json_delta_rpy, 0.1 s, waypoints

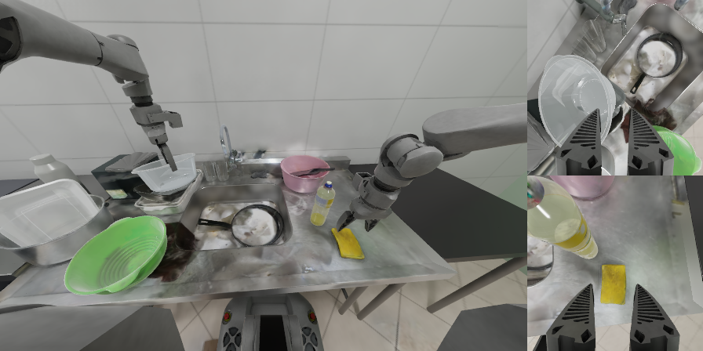R 241 -303 251, 17 -6 -98, -3 -100 5, 94. L 450 429 412, 8 3 -100, -73 -68 -8, 68. Base. Camera -110 25 718, 84 0 -55, 0 -100 -1

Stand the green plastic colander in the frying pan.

{"right": {"position": {"x": 0.3, "y": -0.1, "z": 0.3}, "rotation": {"roll": 0.1, "pitch": 0.2, "yaw": 0.3}}, "left": {"position": {"x": -3.5, "y": 2.7, "z": 2.6}, "rotation": {"roll": 0.1, "pitch": 0.1, "yaw": 0.2}, "grip": 0.58}}
